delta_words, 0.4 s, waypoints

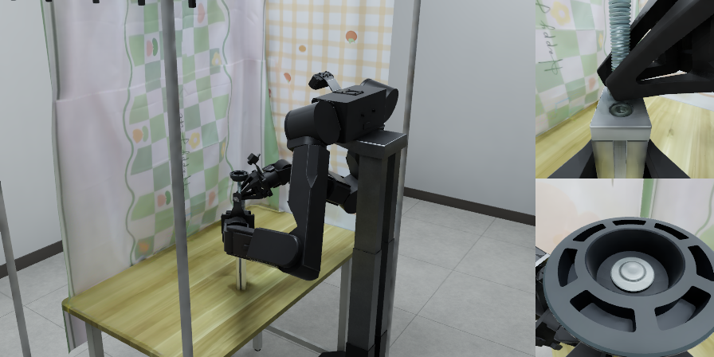R -89 653 1632, -86 39 -34, -37 0 93, 20. L -89 713 1629, 3 0 100, 100 0 -3, 30. Camera 979, 0 34 94, 100 0 0

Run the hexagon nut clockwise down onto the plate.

R left 1 down 5 near 6 tipnear 1 cw 17 tipright 1 open 24 L close 30
